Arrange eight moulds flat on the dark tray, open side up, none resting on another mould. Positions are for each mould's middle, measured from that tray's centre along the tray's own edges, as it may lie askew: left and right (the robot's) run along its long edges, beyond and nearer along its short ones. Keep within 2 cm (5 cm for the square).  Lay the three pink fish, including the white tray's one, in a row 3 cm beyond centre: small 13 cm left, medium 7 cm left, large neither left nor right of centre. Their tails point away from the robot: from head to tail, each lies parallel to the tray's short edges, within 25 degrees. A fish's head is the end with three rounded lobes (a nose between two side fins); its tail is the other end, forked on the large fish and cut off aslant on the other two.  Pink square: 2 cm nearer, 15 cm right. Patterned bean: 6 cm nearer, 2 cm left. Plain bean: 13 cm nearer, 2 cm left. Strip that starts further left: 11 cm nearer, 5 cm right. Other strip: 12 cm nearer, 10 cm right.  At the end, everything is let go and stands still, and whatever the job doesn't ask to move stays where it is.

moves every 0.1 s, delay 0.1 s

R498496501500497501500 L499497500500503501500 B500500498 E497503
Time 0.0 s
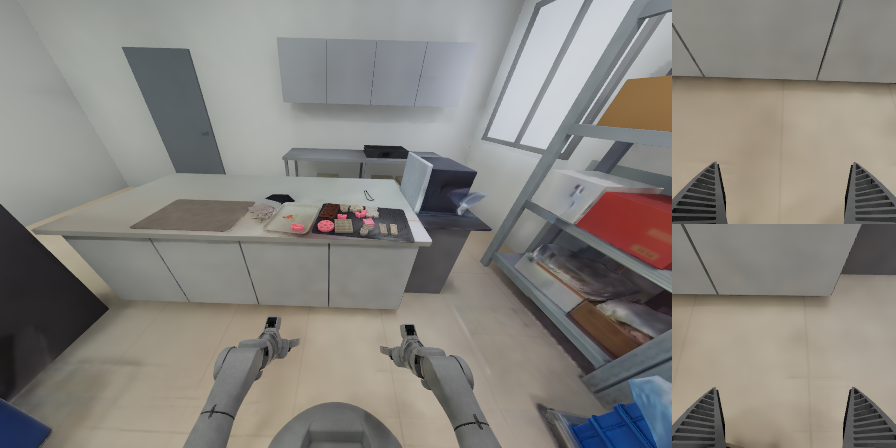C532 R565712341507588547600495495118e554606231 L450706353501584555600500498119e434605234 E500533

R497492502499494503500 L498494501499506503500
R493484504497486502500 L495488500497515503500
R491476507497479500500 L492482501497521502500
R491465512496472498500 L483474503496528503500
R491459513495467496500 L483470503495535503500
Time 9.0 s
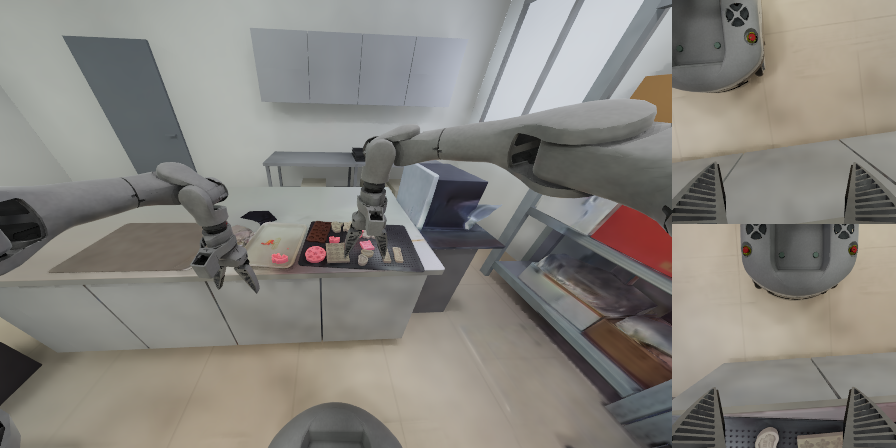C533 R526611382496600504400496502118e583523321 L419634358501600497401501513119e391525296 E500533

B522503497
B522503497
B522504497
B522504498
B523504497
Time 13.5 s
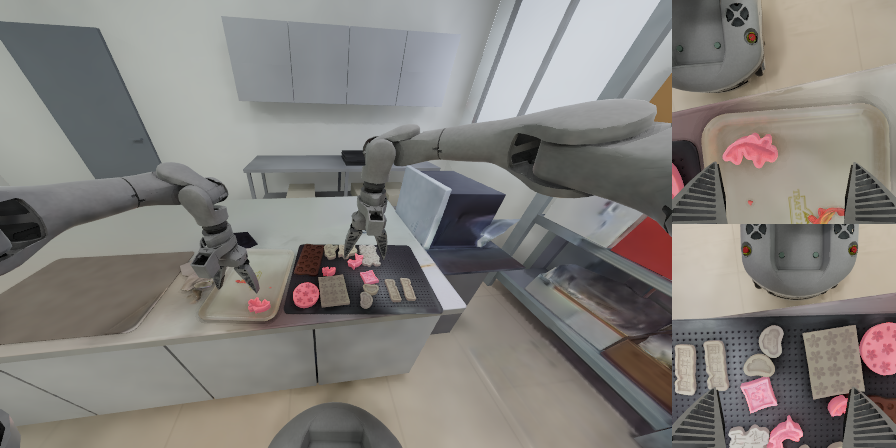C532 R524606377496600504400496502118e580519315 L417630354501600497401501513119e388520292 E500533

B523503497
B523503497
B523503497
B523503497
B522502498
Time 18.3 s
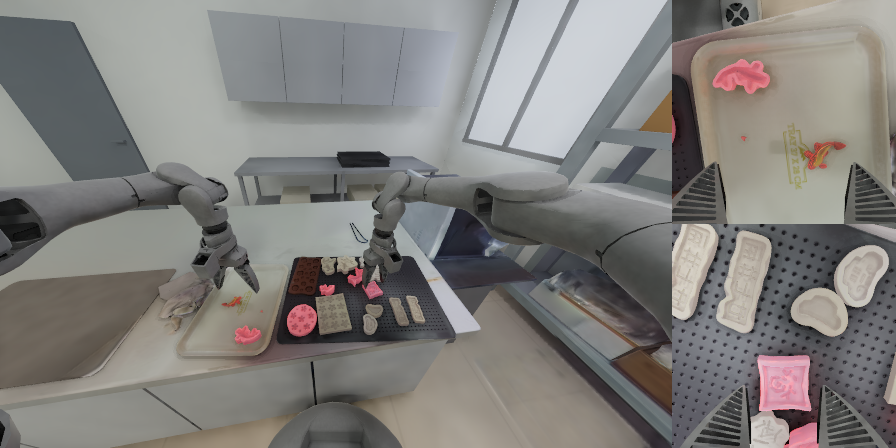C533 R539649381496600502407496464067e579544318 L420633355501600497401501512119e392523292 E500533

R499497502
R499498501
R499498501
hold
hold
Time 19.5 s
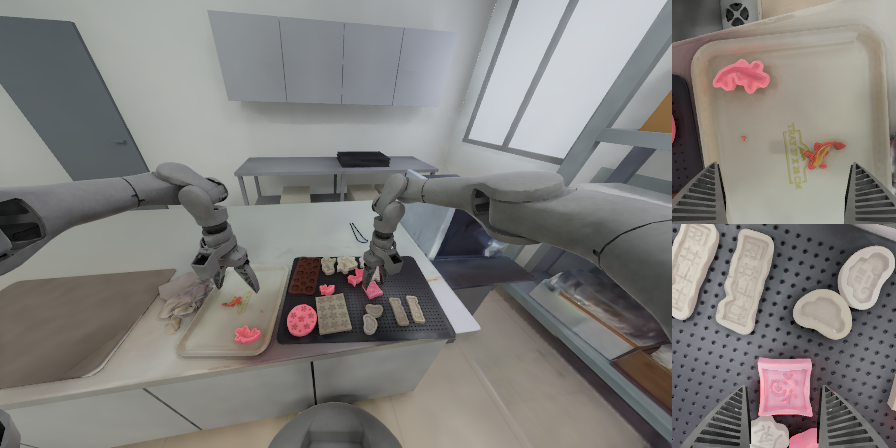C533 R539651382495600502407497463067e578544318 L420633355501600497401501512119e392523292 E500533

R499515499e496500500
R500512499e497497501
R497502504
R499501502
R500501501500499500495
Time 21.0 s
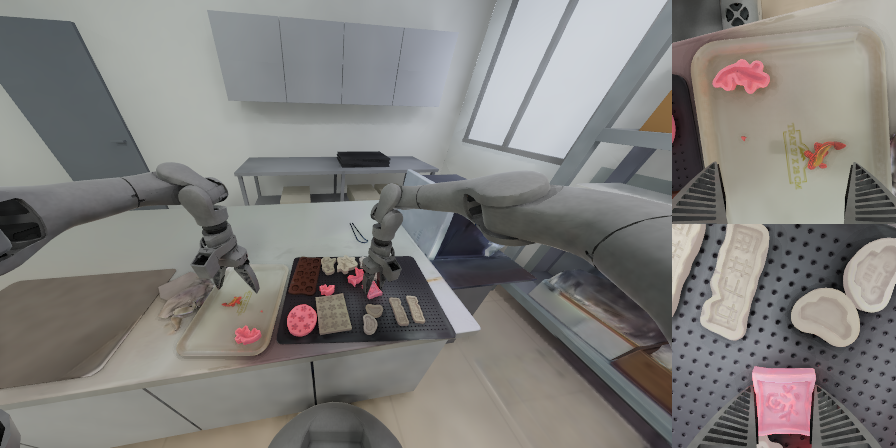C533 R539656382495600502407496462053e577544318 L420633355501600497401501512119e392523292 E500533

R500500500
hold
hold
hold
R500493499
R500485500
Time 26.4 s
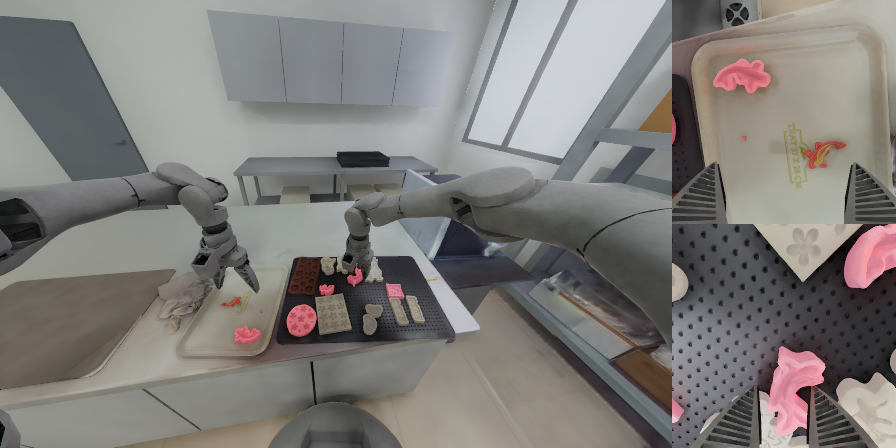C533 R531652396509597521416496554044e573543319 L420633355501600497401501512119e392523292 E500533

R501499500500500500492
R500500499500499500492
R501499501500500500492
R501499501500500500492
R500500500500500500492
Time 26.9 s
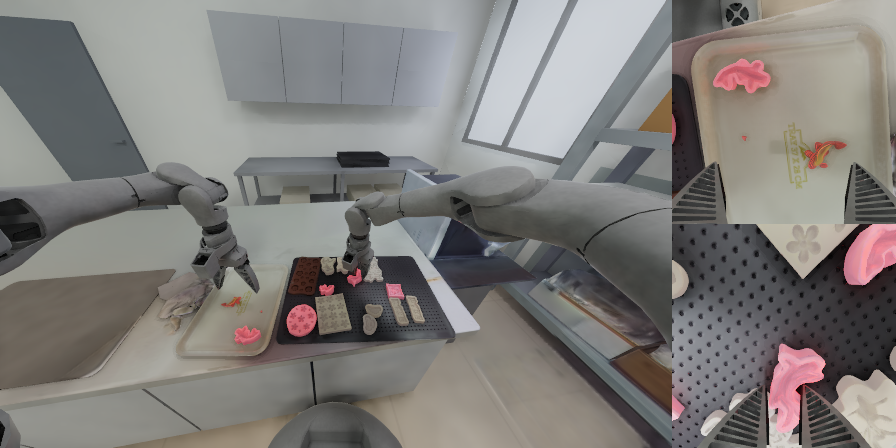C533 R532652396509597521416496553028e573542319 L420633355501600497401501512119e392523292 E500533

R499500500500500500492
R500500500500500500492
R500500500500500500492
R500500500500500500492
R500500500500500500495
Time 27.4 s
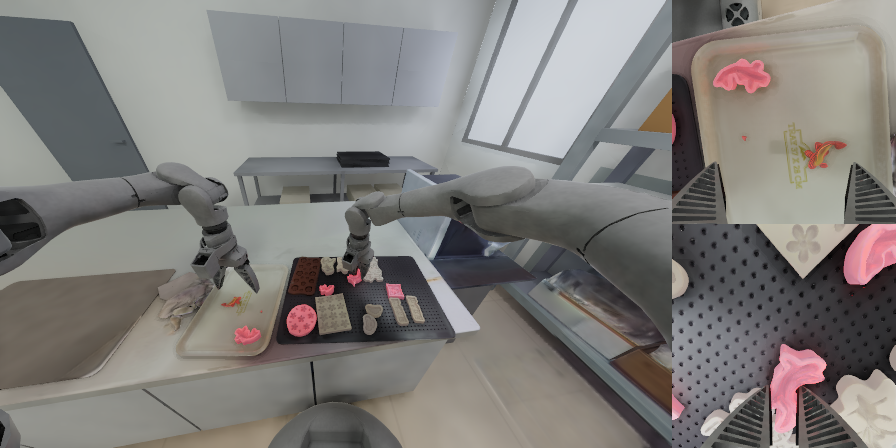C533 R532652396509597521416496553024e573542319 L420633355501600497401501512119e392523292 E500533

R500491500500500500506
R500483500
R501479498500492500500
R501478495501485500500
R505486489501470500500
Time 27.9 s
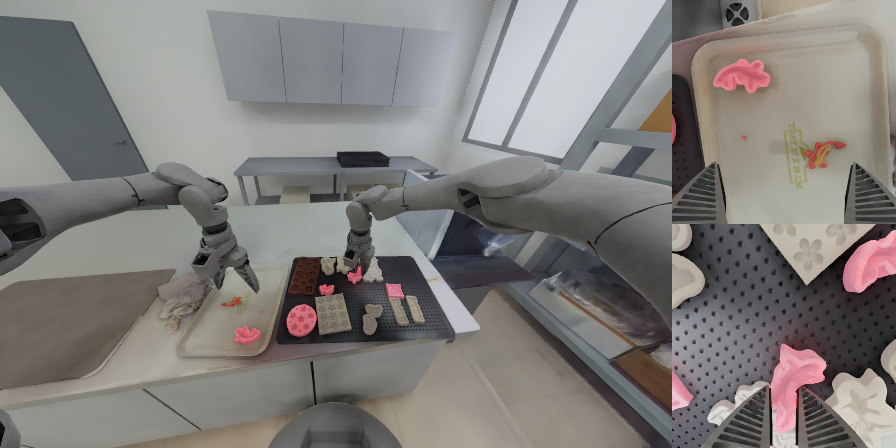C533 R531645395507597522410497544024e577537319 L420633355501600497401501512119e392523292 E500533

R507494485500458500500
R507499482499459500500
R505501483499465500500
R503510488499479500500
R502517493499490500500
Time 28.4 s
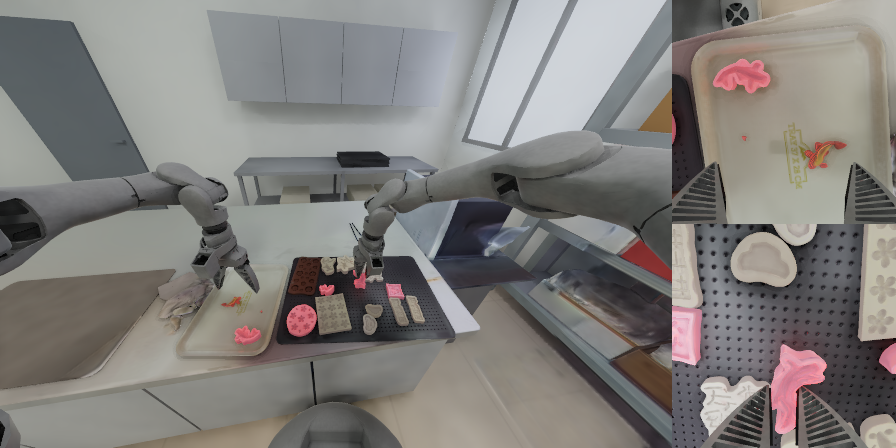C533 R530646389493597522402497483024e585530317 L420633355501600497401501512119e392523292 E500533

R501517497500496500500
R501515496
R500509498
R499506500
R499504501500500500522
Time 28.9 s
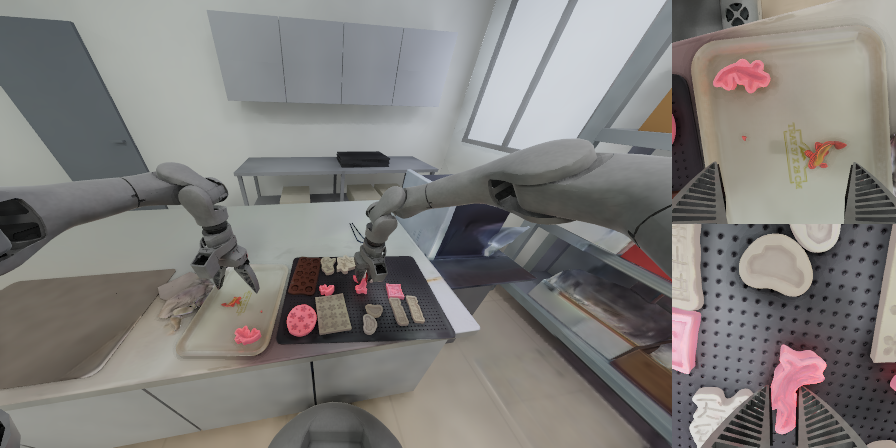C533 R530651388492597521402497480024e586532317 L420633355501600497401501512119e392523292 E500533

R500503501500500500522
R500502499500500500514
R500502499
R500502499
hold
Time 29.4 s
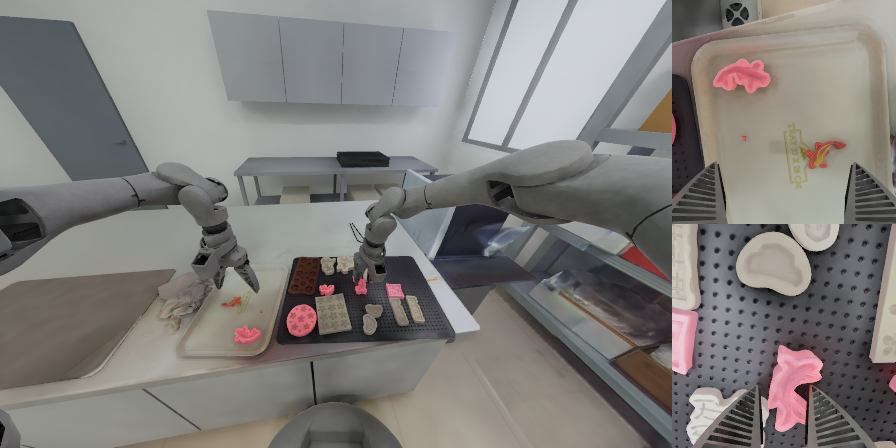C533 R530651388492597521402496480043e586532317 L420633355501600497401501512119e392523292 E500533

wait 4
R500494500
R500488500
R500483492499498500500
R500482483498497500500
R501487465495494500525
R503493451494492499525
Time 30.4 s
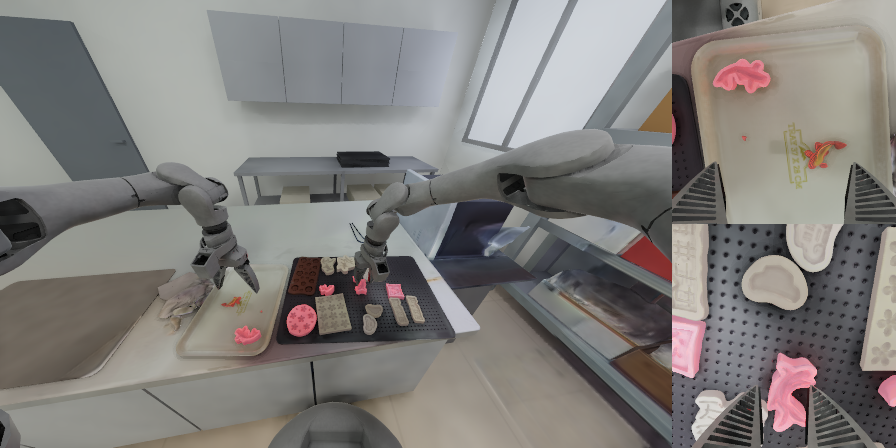C533 R530647381491598518403496475054e589528316 L420633355501600497401501512119e392523292 E500533

R504497440493490498514
R504496437493489497500
R504497442493490497500e514497493
R503498448494491498500e512500494
R501501462495493499500
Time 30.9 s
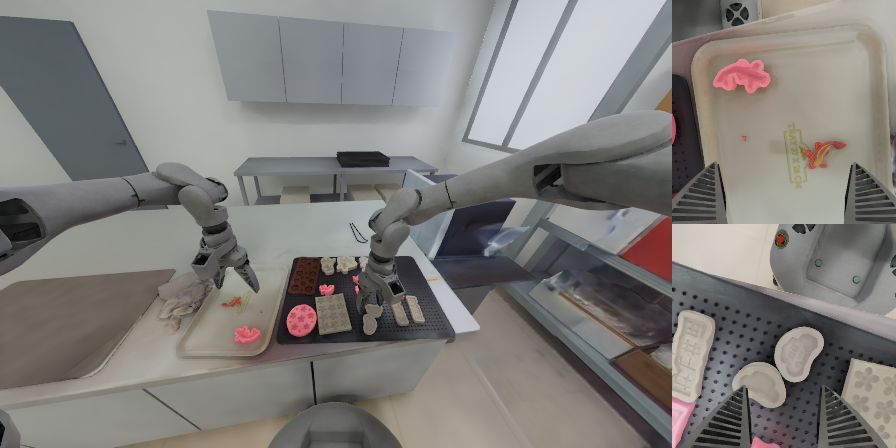C533 R530647351494600504409496460067e596524313 L420633355501600497401501512119e392523292 E500533

R502502475497495499500
R502500490
R501499497
R501498502
R501498502
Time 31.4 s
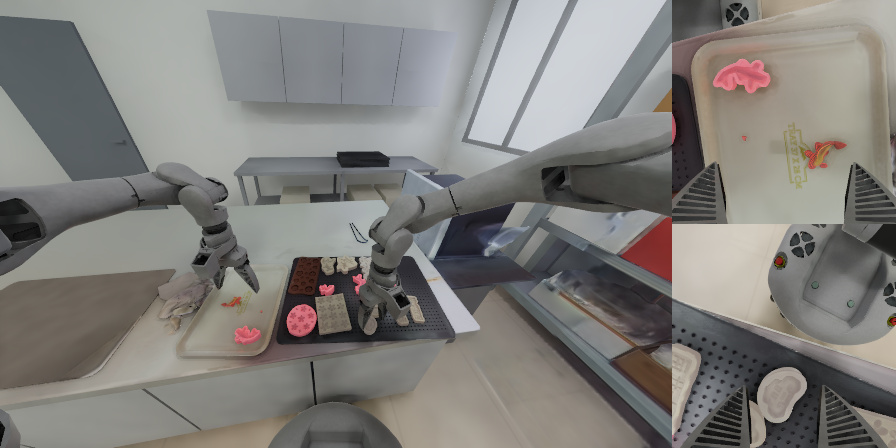C533 R531648344494600501410496456067e597524312 L420633355501600497401501512119e392523292 E500533

R501498502
R501498502
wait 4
R500506501500503499500
R500513502500505499500
R498517500500504500500
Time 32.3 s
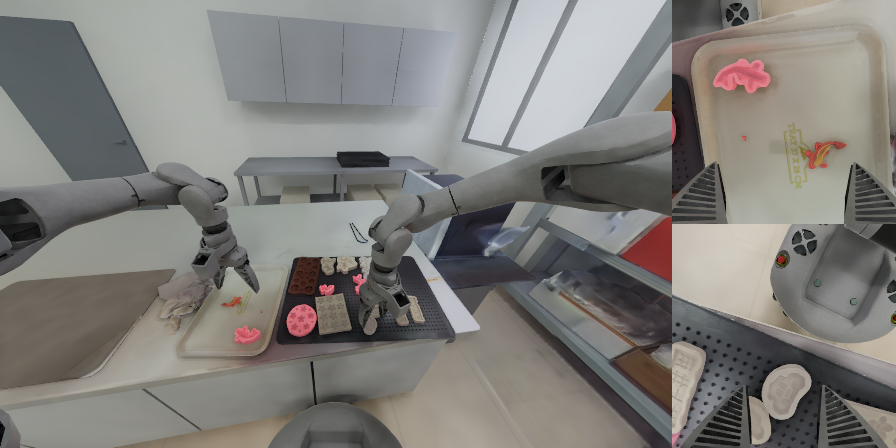C533 R531649346496600502409497458067e597525312 L420633355501600497401501512119e392523292 E500533

R498518497
R499515498
R498512498
R498508498
R498505498
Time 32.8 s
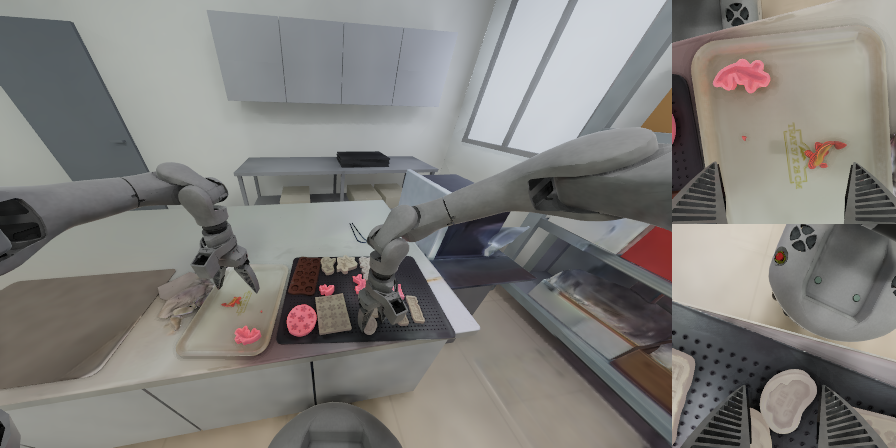C533 R532655345496600502408497460067e596528313 L420633355501600497401501512119e392523292 E500533

R498503498499500501495
R497502499499500501495
R498502498499500500492
R498502497499500500492
R498502496499500501492
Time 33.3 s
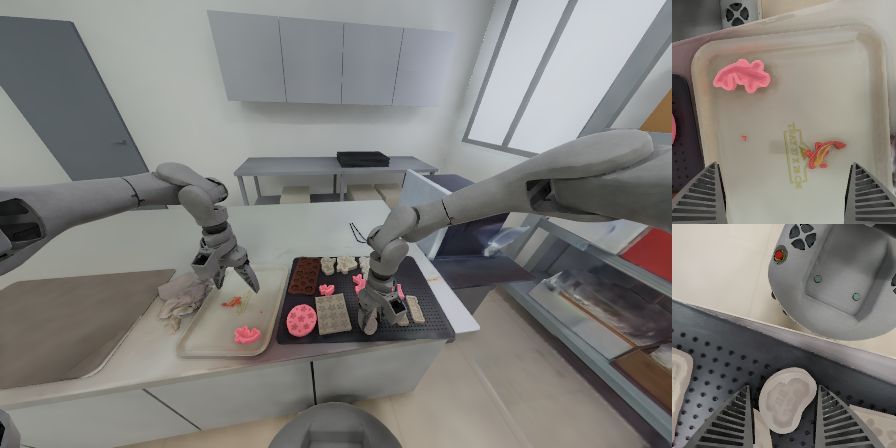C533 R531656346496600502408497460056e596529313 L420633355501600497401501512119e392523292 E500533

R499501497500500501492
R500500499500500500492
R500500500500500500492
R500500501500500500492
R500500500500500500492
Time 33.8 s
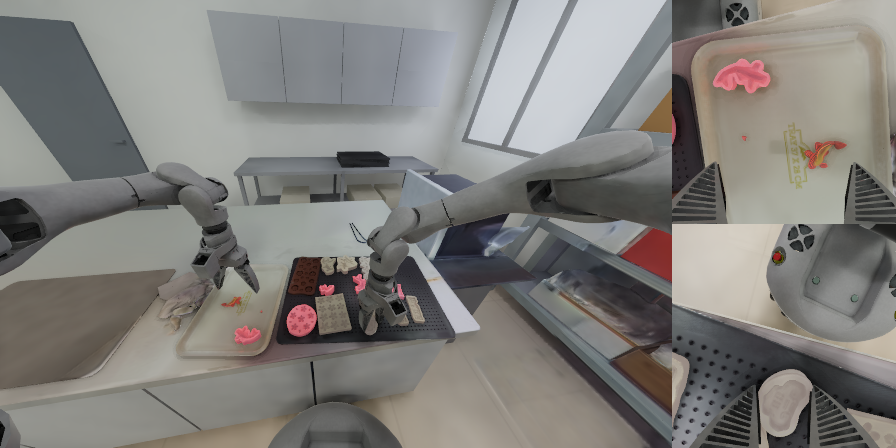C533 R531656345495600502408496460047e596529313 L420633355501600497401501512119e392523292 E500533

R500500500500500500495
R500500500500500500495
R500493500500500500506
R500486500
R497477507
